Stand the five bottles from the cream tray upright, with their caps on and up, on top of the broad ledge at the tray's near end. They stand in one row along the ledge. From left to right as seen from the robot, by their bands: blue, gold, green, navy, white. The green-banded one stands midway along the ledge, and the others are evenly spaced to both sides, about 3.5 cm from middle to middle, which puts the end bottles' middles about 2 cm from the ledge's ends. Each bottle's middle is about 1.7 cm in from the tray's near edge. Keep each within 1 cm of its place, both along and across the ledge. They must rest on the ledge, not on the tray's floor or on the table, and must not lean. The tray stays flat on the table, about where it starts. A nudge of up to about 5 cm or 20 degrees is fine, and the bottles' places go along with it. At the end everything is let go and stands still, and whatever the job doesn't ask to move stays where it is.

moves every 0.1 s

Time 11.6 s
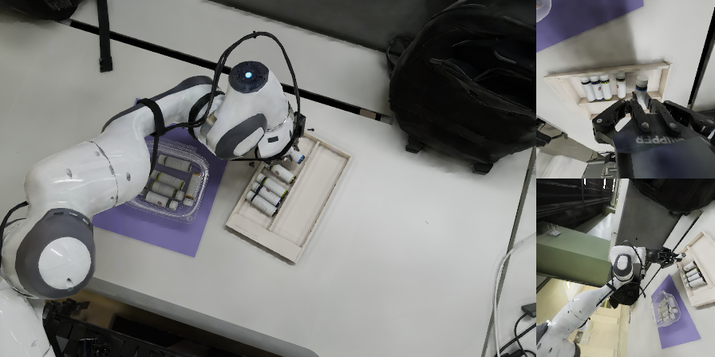C578 R513820326523596483560500580022e417709263

hold
hold
hold
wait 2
R501501501
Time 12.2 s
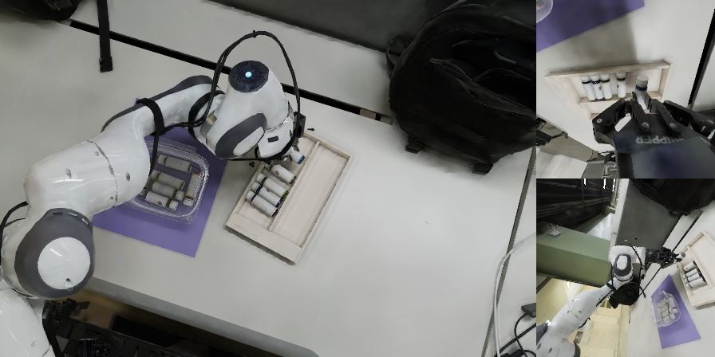C578 R513820326523596483559500580022e417709263

R501501501
R501501501
R501501501
R501501501
R501501501
R501501501
R501501501
R501501501
R501501501
R501501501
R501501501
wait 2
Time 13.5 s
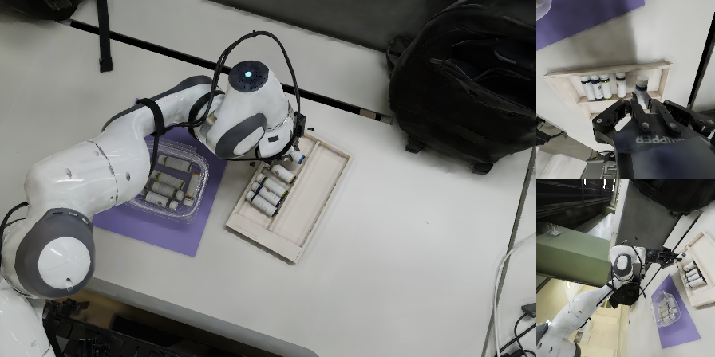C578 R513820326524596483559500581022e417709263

hold
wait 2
R499497497502499505490
R498493493504498511490
R494489485507496518490
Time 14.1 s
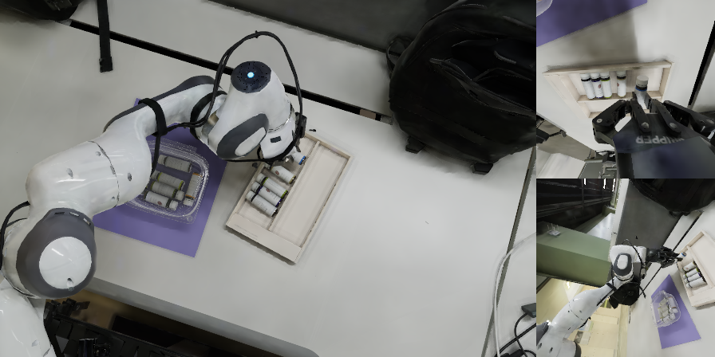C578 R514820325522596483557502582022e418708263

R488486479511496524490
R480483474514496529490
R471482473515496531490
R465482474516496532490
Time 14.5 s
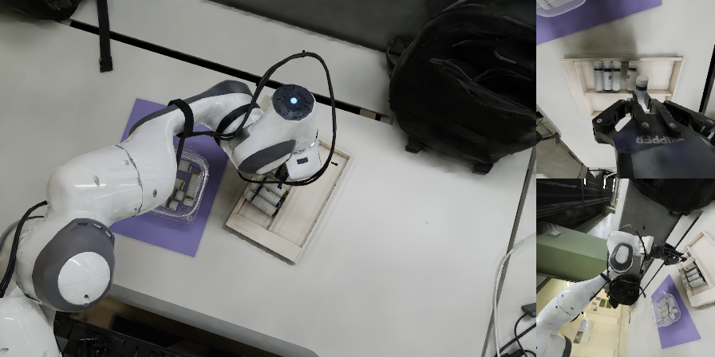C578 R514818317501600490552508585022e426700261

R462482476516495531490
R461484477516495530490
R461485478516495530490
R462486479516496529490
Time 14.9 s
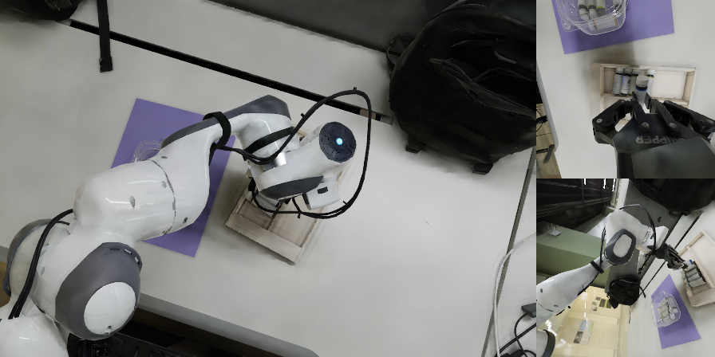C578 R507816308473596500544513589022e436691256

R463485480516496529490
R464485481516496528490
R464485482516496528490
R465485484516496527490
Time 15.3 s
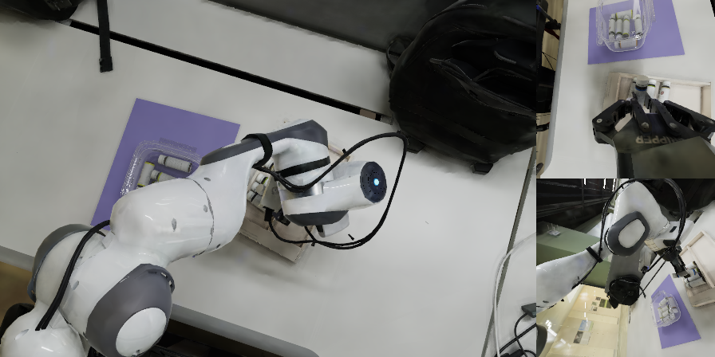C578 R500815299447585507534514593022e447688252

R465485485516497527490
R466486487516497527490
R467487488516497527490
R468491489515497526490
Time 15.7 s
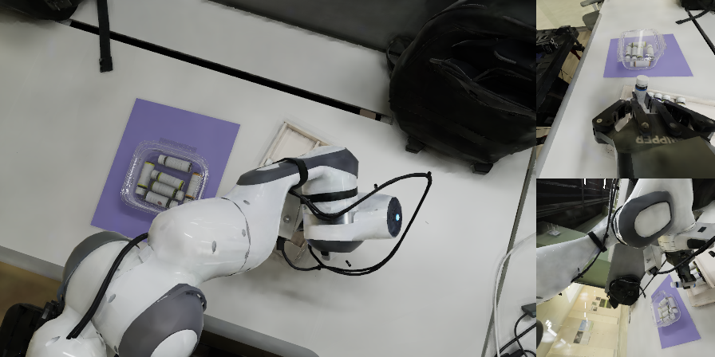C578 R491812292426566513526511596022e456690248

R469496490514497526490
R471502494514496526490
R474506498513496524490
R482506504511497518490
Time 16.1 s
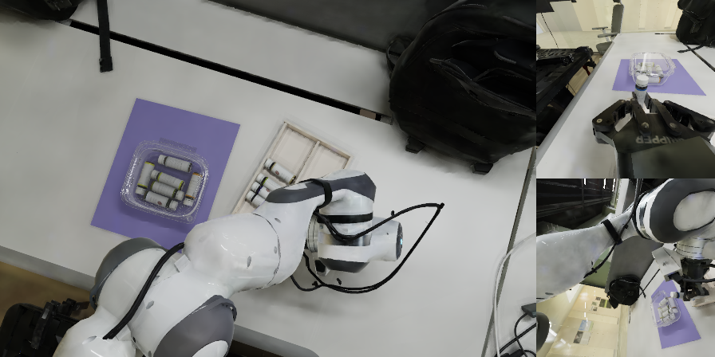C578 R483812285412544515520507598022e465696246

R487508508510498515490
R490506512509499513490
R491504513508499511490
R494505513506500508490
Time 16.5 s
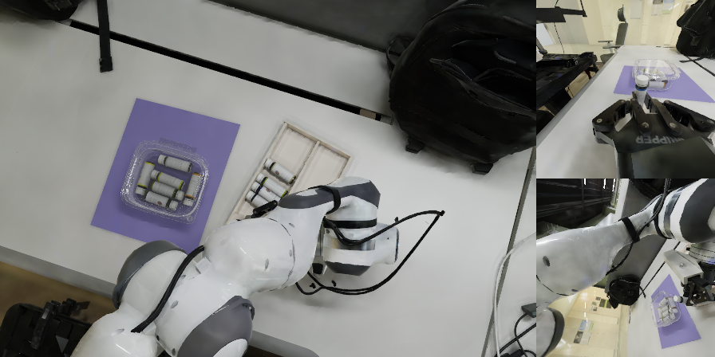C578 R480815285407533514516504599022e470704245

R497505513505501505490
R498504513504502503490
R499503513504502502490
R498502513504502502490
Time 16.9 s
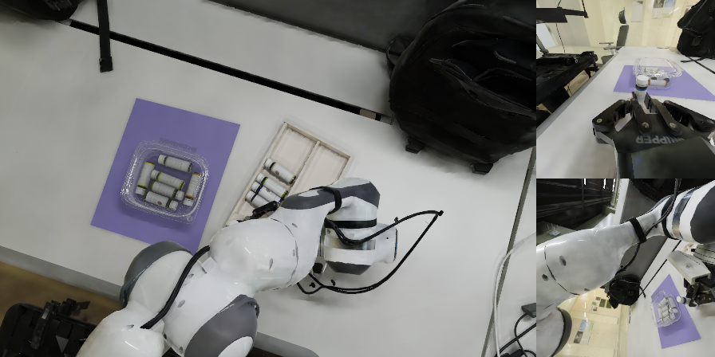C578 R480818285406531513515504599022e472708246

R498500513504502502490
R498499513504502502490
R498499513504503502490
R498499512504503501490
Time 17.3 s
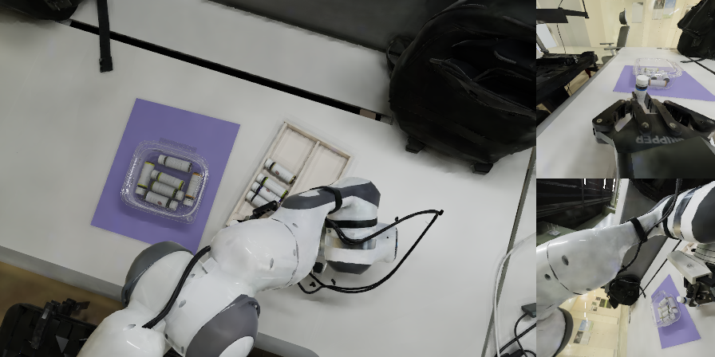C578 R480818285406531513515503599022e472709246

R498499512504503501490
R498499512504503501490
R499500510503502501490
R501500507
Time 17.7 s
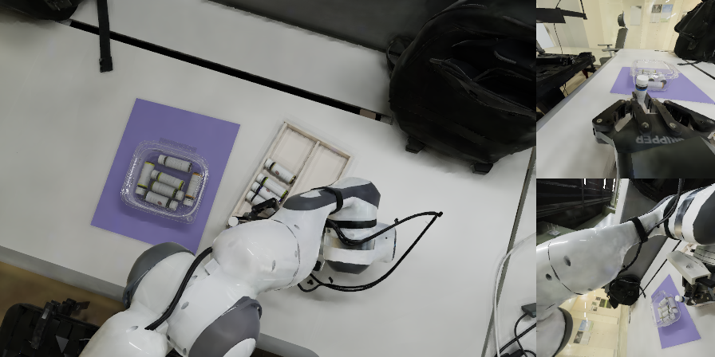C578 R479818287405529516516501599022e472709245

R501500504
R501500502
hold
hold
hold
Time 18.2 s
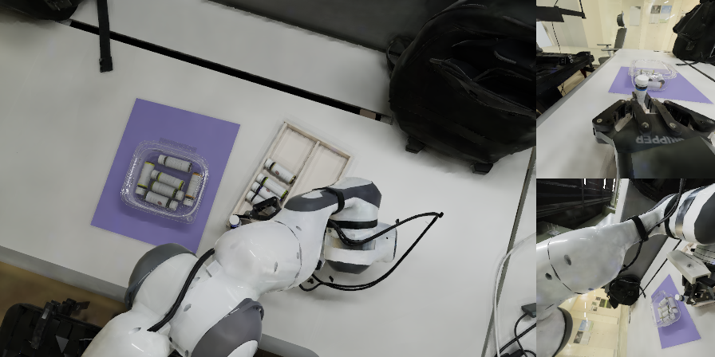C578 R480818288406529516517500599022e473709245

R499500500500500500521
R499500500500500500521
R500500500500500500521
R500500500500500500513
